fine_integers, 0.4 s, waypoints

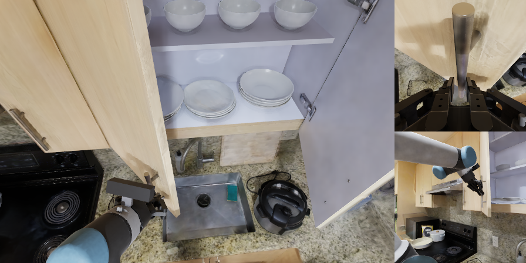R 398 111 887, 66 -16 -73, -24 -97 0, 18. Camera 153 -6 1432, 66 -1 -75, -2 -100 0
39826,11070,88657,28210,-3414,11156,1831

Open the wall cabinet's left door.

37780,14043,88568,27882,-4441,10955,1844
